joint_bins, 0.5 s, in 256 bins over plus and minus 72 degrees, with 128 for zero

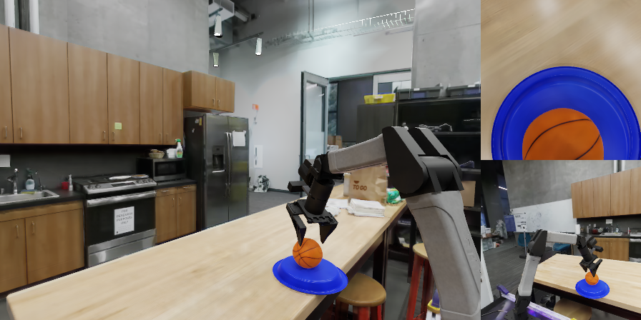R joints -34 113 98 -48 0 1, 370 -250 111, 37 -26 -89, -57 -82 0, 74. Camera 84 473 406, 61 -79 -7, -79 -62 2

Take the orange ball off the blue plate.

128 129 125 133 128 128 255
